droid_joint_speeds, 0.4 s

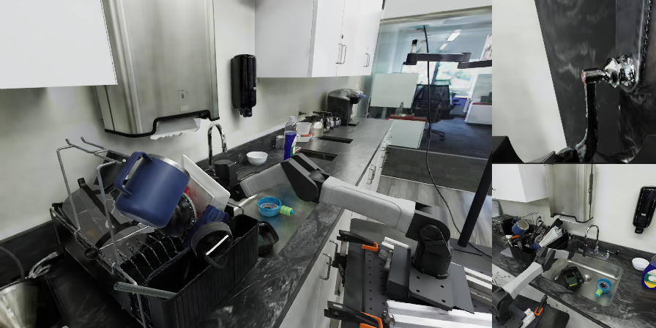R joints -1 175 142 28 -5 97, 760 42 238, 99 7 -10, -11 13 -99, 43. Camera 97 573 620, 53 -77 -35, -82 -57 -1

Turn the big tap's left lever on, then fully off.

[0.00, 0.00, 0.00, -0.02, 0.00, 0.00, 0.00]
